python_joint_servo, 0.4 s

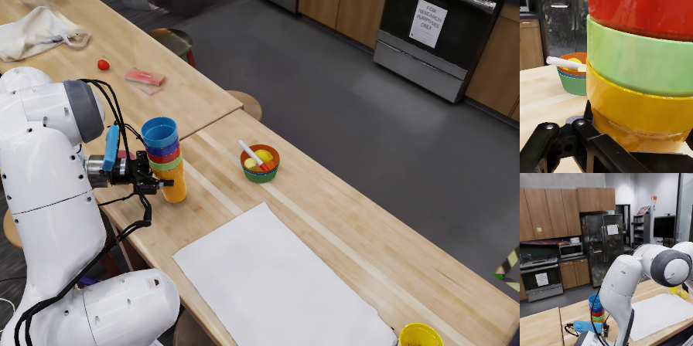R joints 62 40 2 -112 -71 88 -25, 431 320 118, 70 -69 -16, -70 -71 -2, 77. Camera -75 -370 972, 55 42 -72, 61 -79 0
arm.servo_j([1.080, 0.700, 0.042, -1.957, -1.231, 1.530, -0.440])
arm.gripper.move(0.077)

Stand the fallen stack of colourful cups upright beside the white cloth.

arm.servo_j([1.067, 0.680, 0.056, -1.976, -1.222, 1.531, -0.459])
arm.gripper.move(0.037)
